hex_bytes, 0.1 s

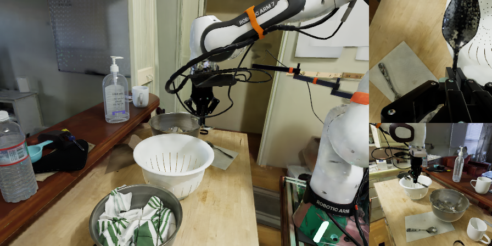R 77 288 718, 6 100 -6, -96 4 -28, 8. Camera 511, 2 38 92, 100 -5 0

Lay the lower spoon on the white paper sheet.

7A276080680A7E57E7FF1
